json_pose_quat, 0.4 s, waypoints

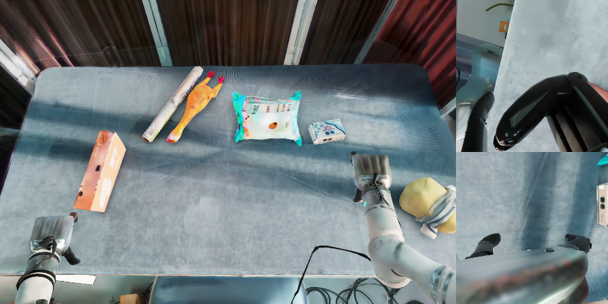R 481 -365 117, 8 -1 -100, 99 -13 8, 100, tips -1 71 138, -7 158 143, -16 79 91, -33 80 77, -49 79 65. L 356 380 80, -1 -3 -100, 96 29 -2, 98, tips -9 70 143, -4 155 150, 11 78 90, 26 80 78, 42 87 67. Camera 188 -36 863, 47 1 -88, -3 -100 -3
{"right": {"position": [0.481, -0.365, 0.117], "rotation": [0.031, 0.752, 0.658, 0.024], "gripper": 0.100, "thumb": [-0.001, 0.071, 0.138], "index": [-0.007, 0.158, 0.143], "middle": [-0.016, 0.079, 0.091], "ring": [-0.033, 0.080, 0.077], "little": [-0.049, 0.079, 0.065]}, "left": {"position": [0.356, 0.380, 0.080], "rotation": [0.006, 0.597, 0.802, -0.017], "gripper": 0.098, "thumb": [-0.009, 0.070, 0.143], "index": [-0.004, 0.155, 0.150], "middle": [0.011, 0.078, 0.090], "ring": [0.026, 0.080, 0.078], "little": [0.042, 0.087, 0.067]}}

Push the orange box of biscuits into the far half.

{"right": {"position": [0.481, -0.364, 0.117], "gripper": 0.104, "thumb": [-0.001, 0.072, 0.137]}, "left": {"position": [0.356, 0.379, 0.068], "rotation": [-0.003, 0.625, 0.781, -0.012], "gripper": 0.104, "index": [-0.003, 0.154, 0.150]}}
